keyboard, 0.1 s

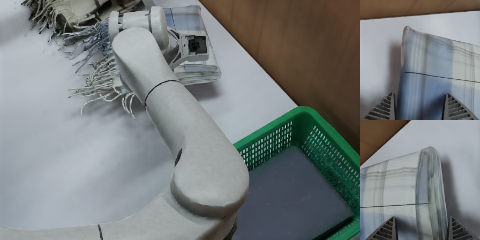R -20 979 719, 12 89 44, 8 43 -90, 65. L -56 976 866, 39 87 -31, 24 -42 -88, 64. Camera 1079, 0 85 52, 100 0 0

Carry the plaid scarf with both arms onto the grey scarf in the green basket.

R> d4 r10 s3 q1 x3 L> d2 r10 s3 q1 x3
